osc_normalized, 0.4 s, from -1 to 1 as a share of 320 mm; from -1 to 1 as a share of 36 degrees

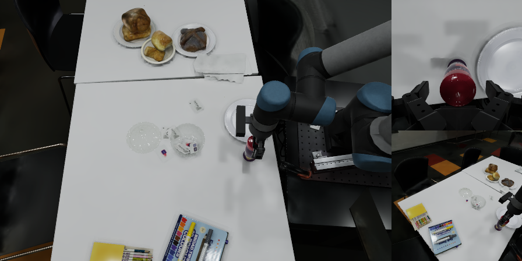R 338 93 110, 0 0 -100, 0 -100 0, 85. Camera 505 546 1060, 3 -46 -89, -100 -7 0

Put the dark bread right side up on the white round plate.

[0.000, 0.000, 0.076, 0.000, 0.000, 0.000, -0.99]
